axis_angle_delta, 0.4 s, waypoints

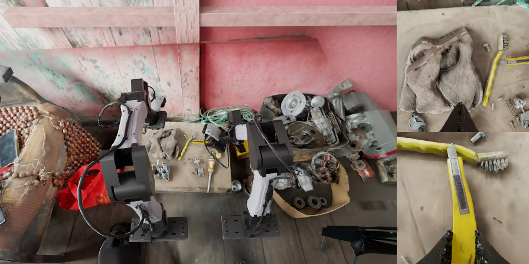R 364 -33 27, 22 63 -75, 95 -31 2, 20. L 369 171 179, 30 -22 -93, -21 -96 16, 0. Camera -103 36 872, 53 -2 -85, -3 -100 1

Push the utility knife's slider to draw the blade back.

right position: 3.0 1.4 6.3; rotation: -0.05 -0.35 -0.93 4.3; gripper: 0.0
left position: 5.4 -4.7 -5.7; rotation: -0.92 0.15 -0.36 9.3
